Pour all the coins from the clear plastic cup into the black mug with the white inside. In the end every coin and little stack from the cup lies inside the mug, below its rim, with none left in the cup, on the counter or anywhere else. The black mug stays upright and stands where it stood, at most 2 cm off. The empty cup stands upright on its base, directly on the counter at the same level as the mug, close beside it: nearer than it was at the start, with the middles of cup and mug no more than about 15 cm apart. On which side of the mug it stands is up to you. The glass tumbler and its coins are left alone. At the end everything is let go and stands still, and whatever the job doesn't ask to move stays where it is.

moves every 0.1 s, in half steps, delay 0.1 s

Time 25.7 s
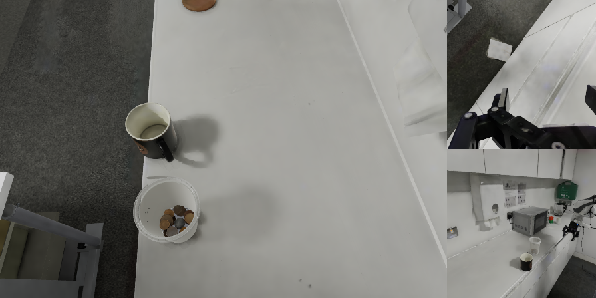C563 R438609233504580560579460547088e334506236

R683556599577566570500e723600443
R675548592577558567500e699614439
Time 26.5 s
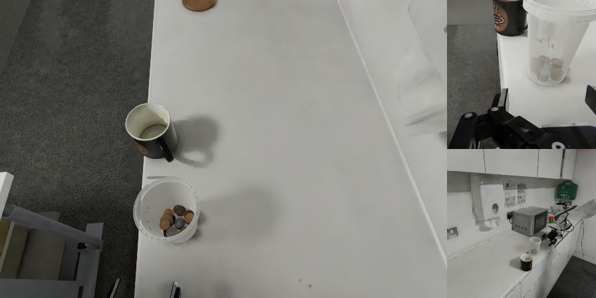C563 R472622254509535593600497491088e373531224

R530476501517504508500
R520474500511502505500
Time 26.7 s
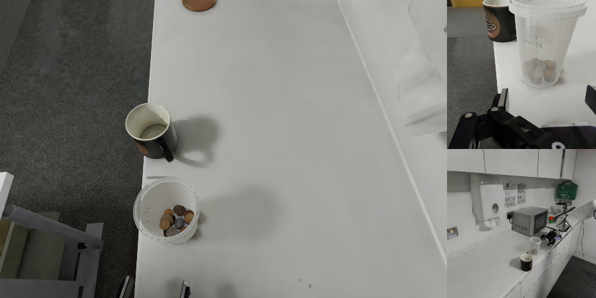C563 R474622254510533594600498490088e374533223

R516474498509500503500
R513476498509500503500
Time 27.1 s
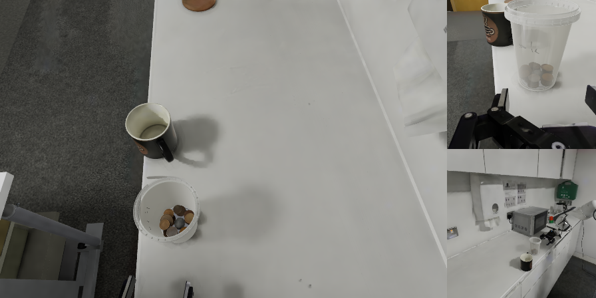C563 R475619254509531595600499490088e374533223

R507494498
hold
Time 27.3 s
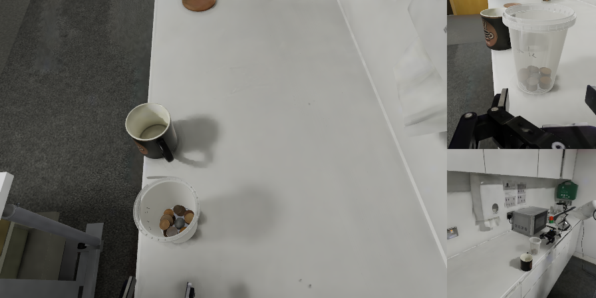C563 R475619254510530595599500490088e374533222

hold
hold
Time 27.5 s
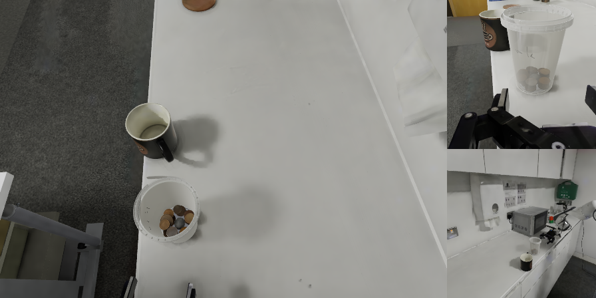C563 R476619254510529595599500490088e374534222

hold
hold
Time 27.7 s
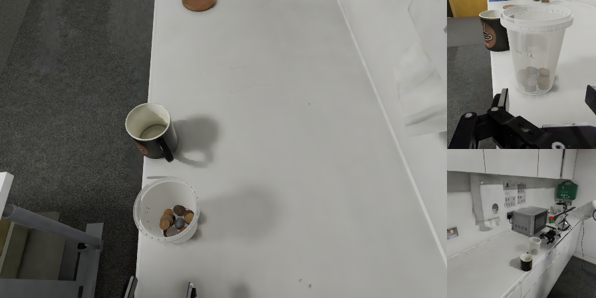C563 R476619254510529595599500490088e374534222

hold
R498500523
R496502547
R500510572
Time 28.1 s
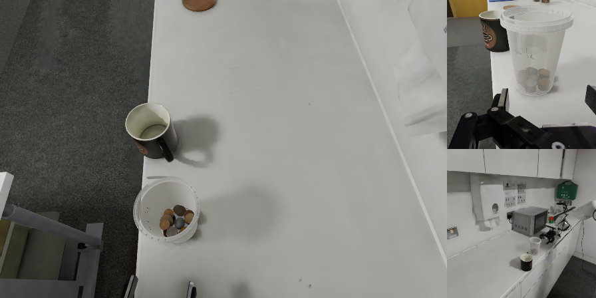C563 R476618256509528595600500490088e374534222

R500520589
R500532592
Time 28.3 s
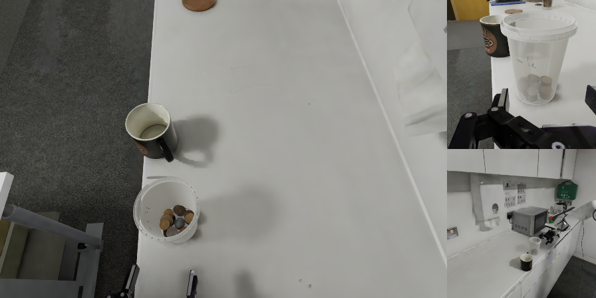C563 R477618263508527596600500492088e375534225

R500534583494504500500
R500532566494504500500
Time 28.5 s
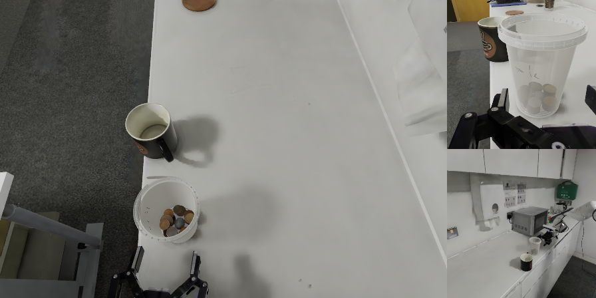C563 R477620270508527596600501492088e376534227

R498530551493504499500
R499528538493504499500
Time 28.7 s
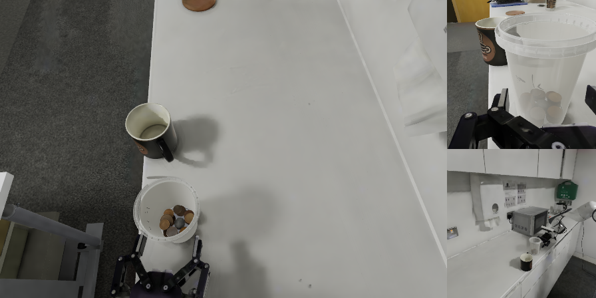C563 R477621274507527596600501492088e376534228

R498526525493504499500
R498524523494504497500
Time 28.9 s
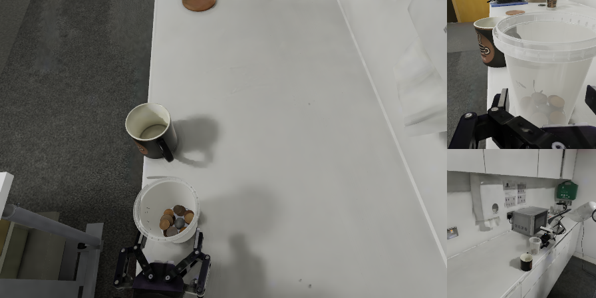C563 R477621276507527596600502492088e376534229

R499524521494504497500
R499522518493504496500
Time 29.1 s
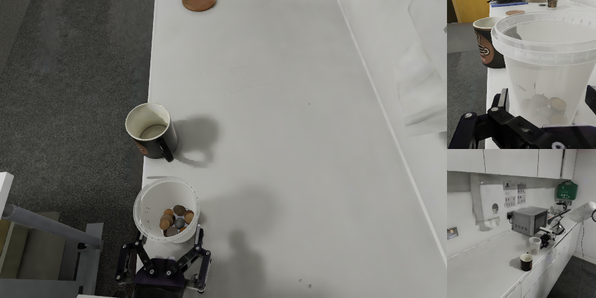C563 R477622277507526596600502492088e377534229

R499524518491504497500
R499522518491504497500
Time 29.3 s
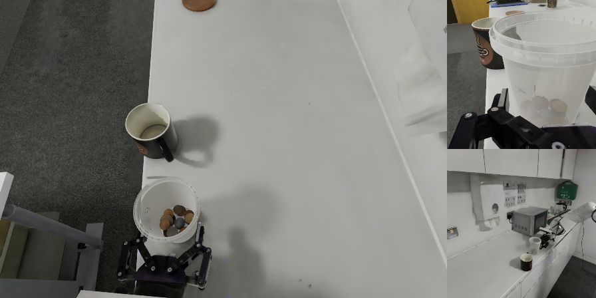C563 R478622279507526596600502492088e377534229

R497522517493504496500
R497522517493504496500
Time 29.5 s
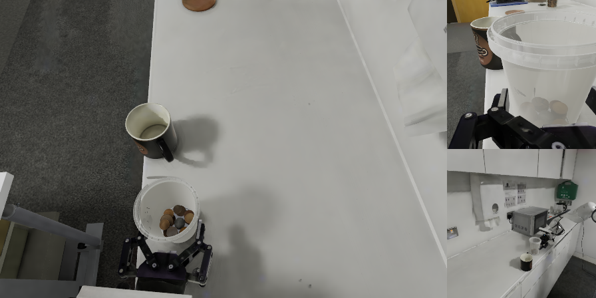C563 R478622279507526596600502492088e377534230

R496522513493504496500
R495522511493504496500
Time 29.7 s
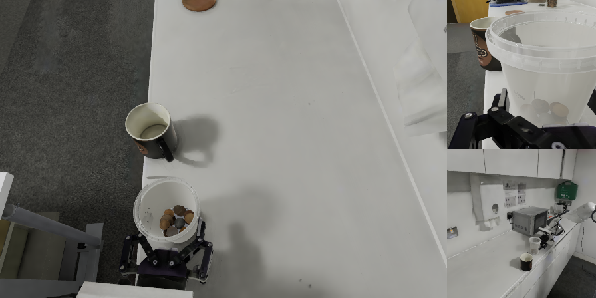C563 R478622280507526596600502492088e377534230

R494520509493504496500
R494520506493504496500
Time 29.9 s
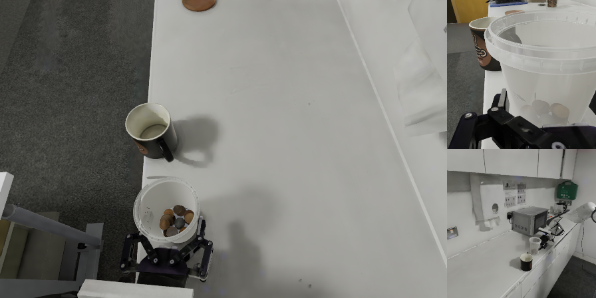C563 R478623281507526596600502492088e377535230

R496520504493504496500
R496520504493504496500
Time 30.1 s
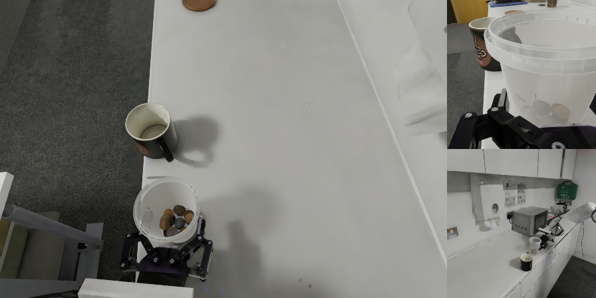C563 R478624281508527596600502491088e377535230

R493514504493502496500
R493508504
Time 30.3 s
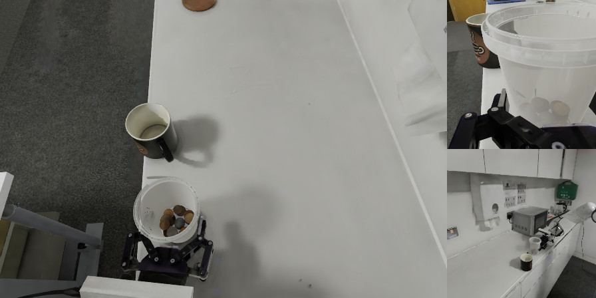C563 R478625281509528596600501490088e377535231

R494500500
R496494499
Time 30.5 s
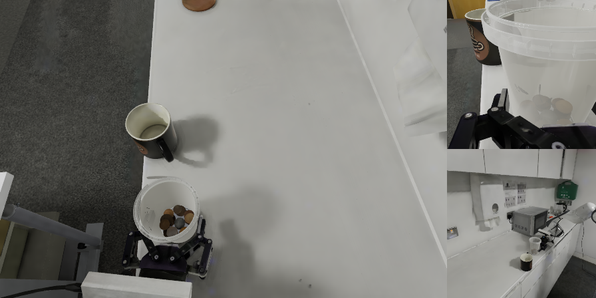C563 R478626282509529595600500490088e377534231

R496490496
R497492494
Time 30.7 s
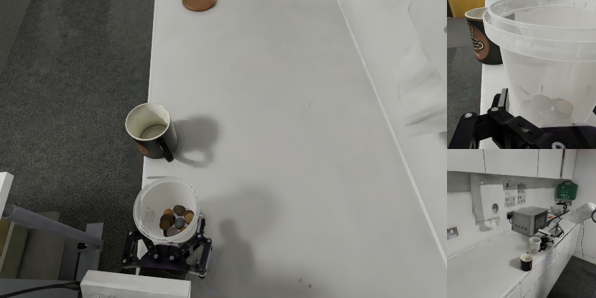C563 R477625282509529595600500490088e377534231

R499496496
hold
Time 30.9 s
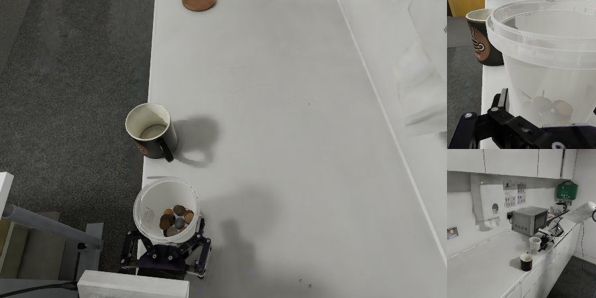C563 R477625281510530595600500490088e376533231

hold
hold
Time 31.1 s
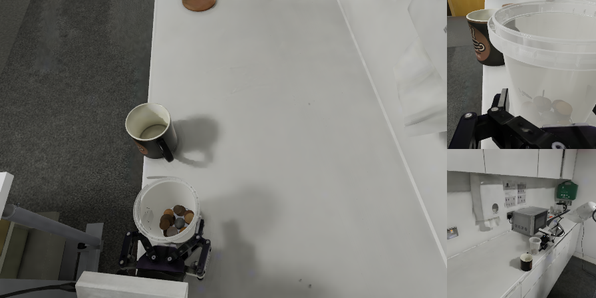C563 R477625281510530595600500490088e376533231

hold
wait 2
R501502501501500501460
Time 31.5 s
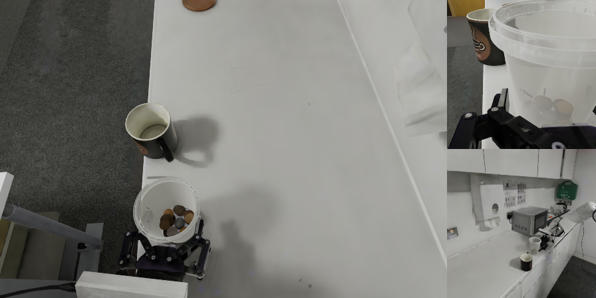C563 R477625281510530595600500490086e376533231

R501502501501500501460
R501502501501500501460
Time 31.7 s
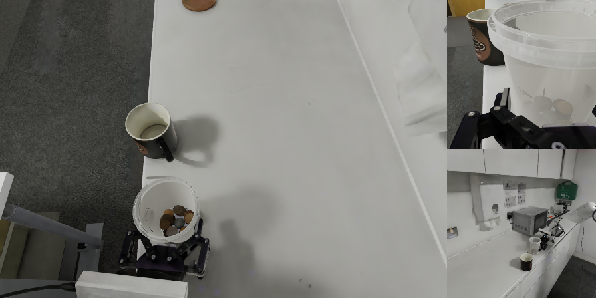C563 R477625281510530595599500490081e376533231

R501502501501500501460
R501502501501500501460
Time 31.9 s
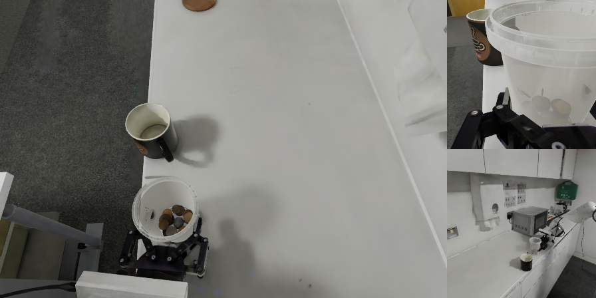C563 R477625281510530595599500490081e376533231

R501502501501500501460
hold
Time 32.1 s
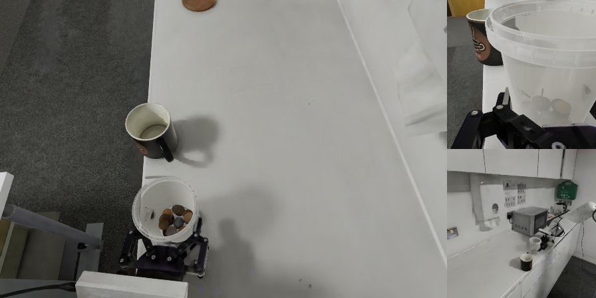C563 R477625281510529595599500490081e376533231

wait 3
R501488501
R501474501
R503448506
R506424511
R510400524
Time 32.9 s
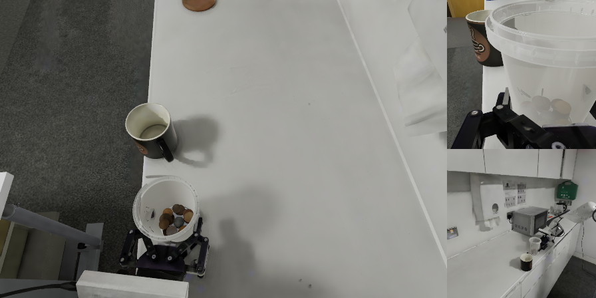C563 R478624282510529595599501490081e376532232

R513386532500496500490
R515384545
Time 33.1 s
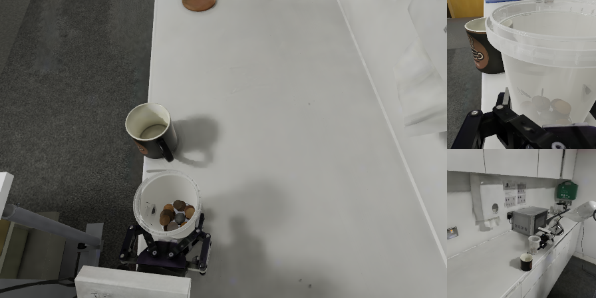C563 R479616285510530595599501490081e374530233

R518392553501494499490
R521406562501492499490
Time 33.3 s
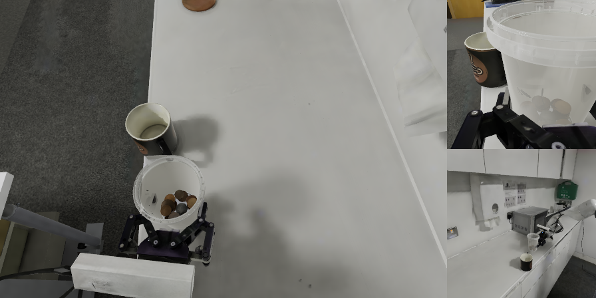C563 R481611288509530595600500491081e373529235

R526418567500490500490
R531432572501490501490
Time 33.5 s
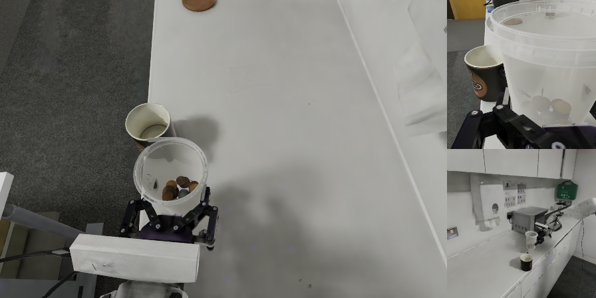C563 R482606293507529595600500493081e373528236

R536442574500490500490
R541456576500490494490
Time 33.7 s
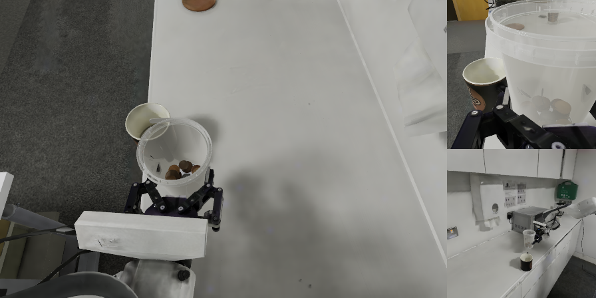C563 R483601299505529596600500495081e373529238

R546468576498490490490
R552480578498490479490
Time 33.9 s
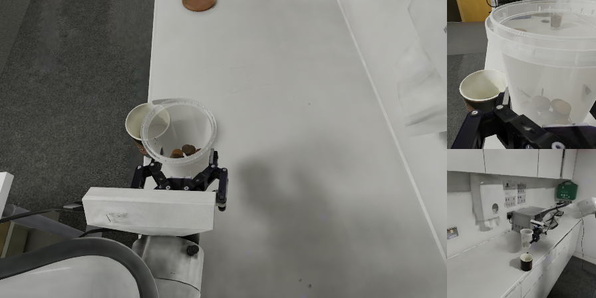C563 R486599307502528596600498498081e375531241

R555486578498490470490
R555490576497492458490
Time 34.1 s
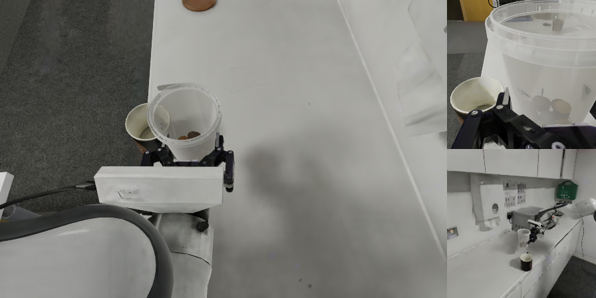C563 R488599312502528596600494500081e377532242

R555492570498492448490
R552494561499492443490
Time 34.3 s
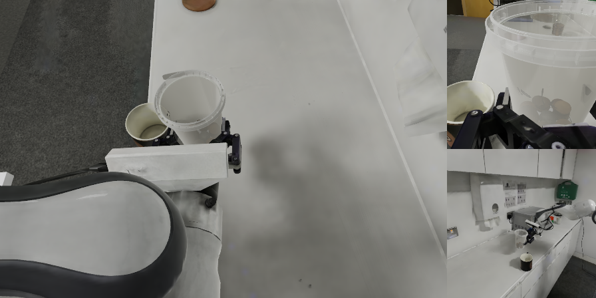C563 R490599318503529596599484502081e378535244

R549492553502494443490
R542490535504496456490
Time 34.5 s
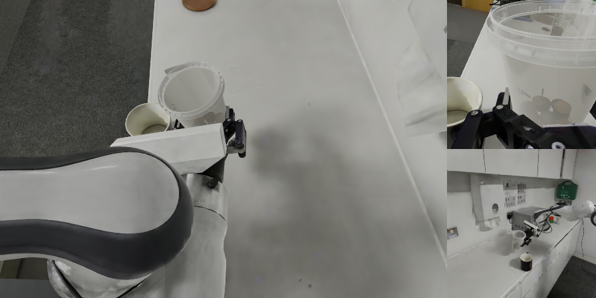C563 R492600322504529596596471505081e380536246

R537490528504498456490
R534488522504498456490
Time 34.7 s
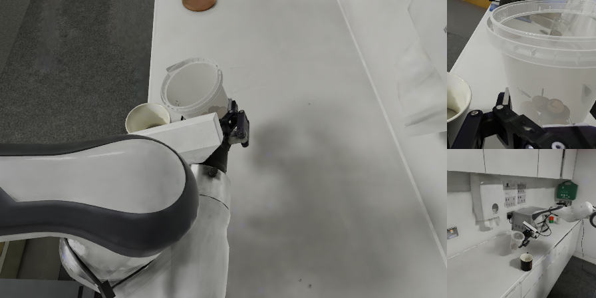C563 R494601325505528596593463506081e381538247

R533486521505500457490
R531486519505500460490
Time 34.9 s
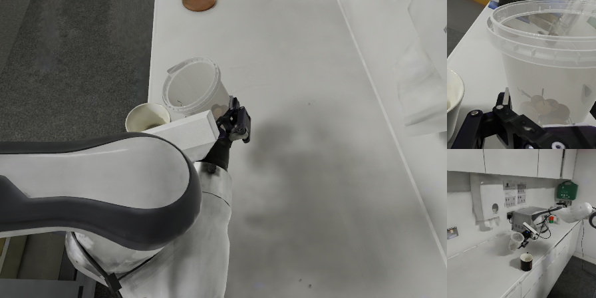C563 R495602327507526596588453506080e381539247

R530488518504500462490
R527490515504500462490
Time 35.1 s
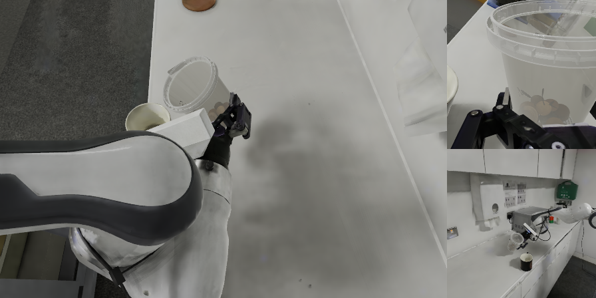C563 R496603328508525596585448507080e382539247

R526488514504500465490
R524490510504500465490
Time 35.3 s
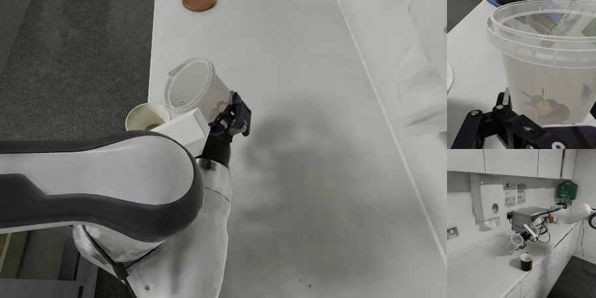C563 R496604329510524597580440507080e382540248

R523490508505502463490
R523488505504502470490
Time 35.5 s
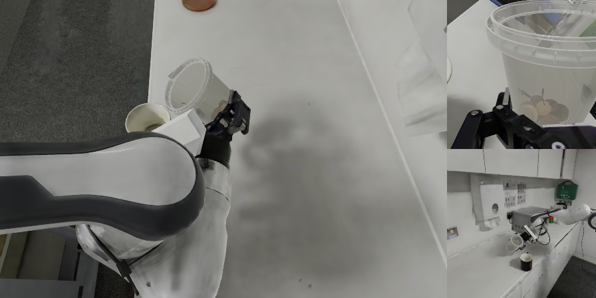C563 R497605330511522597576435507080e383541248

R520484503503502480490
R517480500503502486490
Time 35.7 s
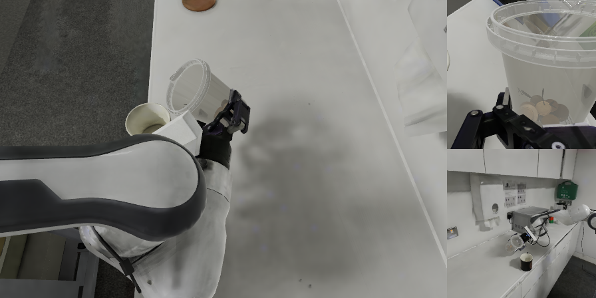C563 R497606330511522597574433507080e383541248

R517476497503502489490
R517474497501504490490
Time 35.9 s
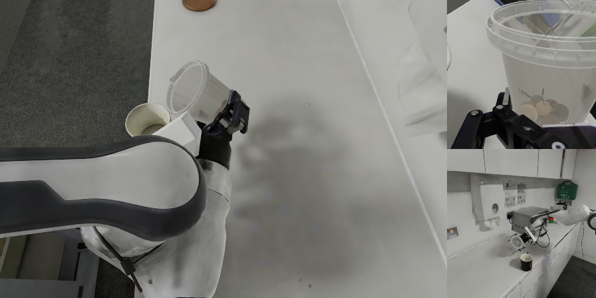C563 R497605330512522597573432507080e383541248

R517476497501504490490
R514478497501502493490
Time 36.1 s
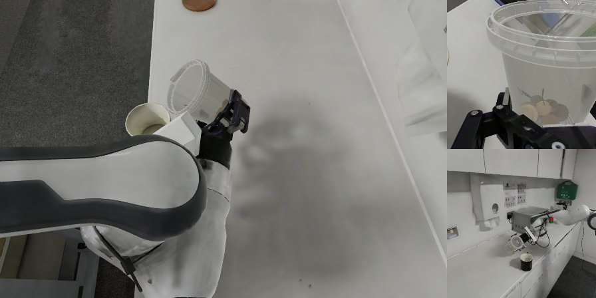C563 R498605331513522597572431506080e383541248

R508484497
R504490496
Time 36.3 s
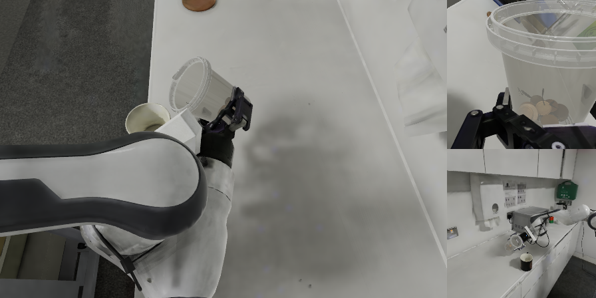C563 R499603330513521597571430505080e383541247

hold
hold
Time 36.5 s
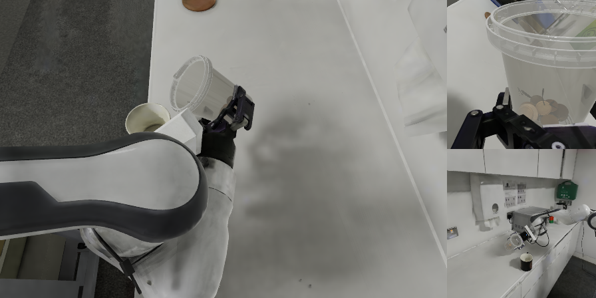C563 R500602330514520597571429505080e383541247

R496504501
R496504501
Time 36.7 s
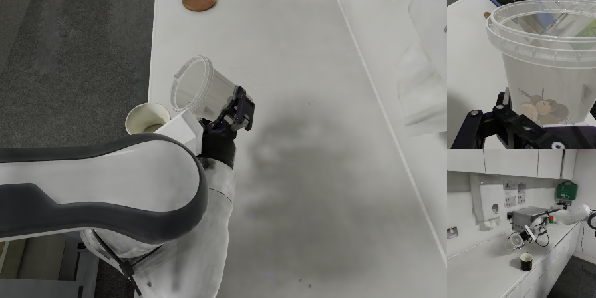C563 R500602330514520597570429505080e383541247

R496504501
R497504500
R497504500
R497504500
R497504500
R497504500
R494500500500500492490
R492496500501500482490
R484488499501500467490
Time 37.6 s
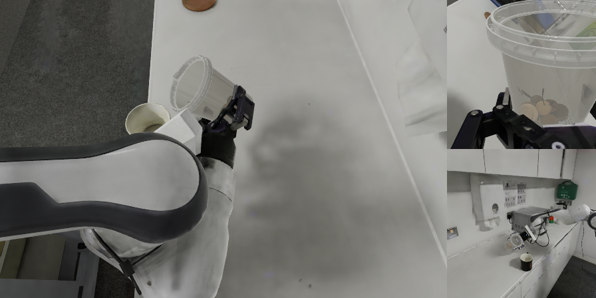C563 R499602330514520597566426506080e383541247

R480480497505500457490
R474470495506502450490
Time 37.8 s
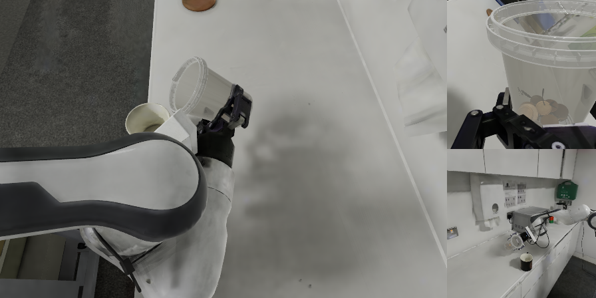C563 R499603331514519597560421506080e383541247

R469464492506504448490
R466462489506504448490
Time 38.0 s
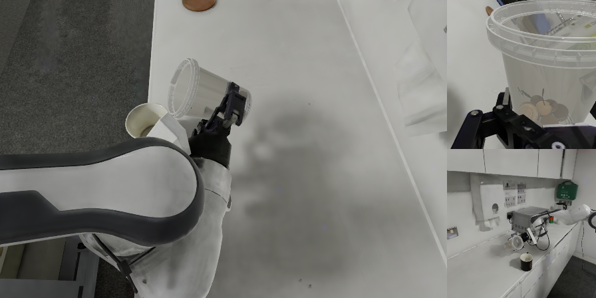C563 R498601331516515598549413505080e382540246

R463464489506504448490
R463468489505504449490
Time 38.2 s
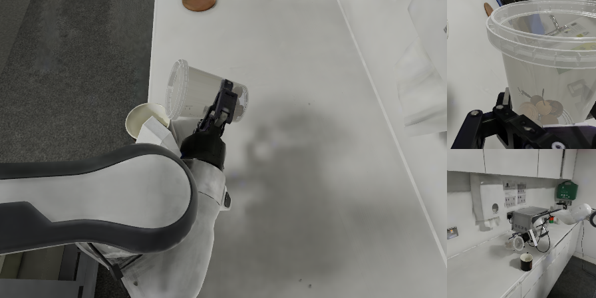C563 R496600331518511598537407504080e381538245

R463470489505504452490
R466472489505504457490
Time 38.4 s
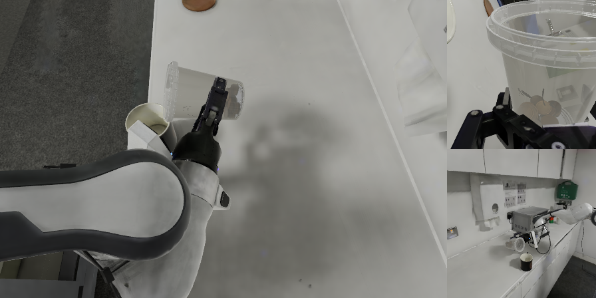C563 R495599331520509598525403503080e380536244

R466472489506502462490
R469472489507502467490
